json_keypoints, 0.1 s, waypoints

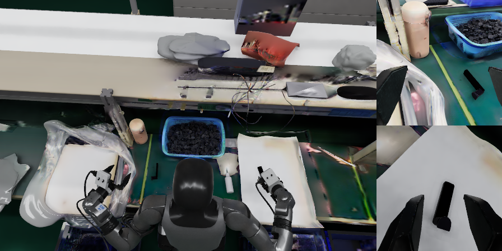R 201 -313 105, 75 24 -61, 51 -79 33, 40. L 153 310 172, 88 -38 -27, -38 -92 7, 82. Camera -145 21 1074, 51 2 -86, 7 -100 2
{"right": {"points": [110.1, -341.0, 178.6, 185.3, -289.1, 95.4, 215.9, -336.5, 114.8]}, "left": {"points": [46.7, 356.0, 203.7, 133.6, 263.1, 175.2, 172.1, 357.1, 168.2]}}

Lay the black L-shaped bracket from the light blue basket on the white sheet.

{"right": {"points": [118.9, -332.7, 176.2, 187.5, -268.3, 95.9, 224.0, -312.9, 114.0]}, "left": {"points": [47.1, 356.5, 203.7, 134.4, 263.9, 175.7, 172.7, 358.0, 168.9]}}
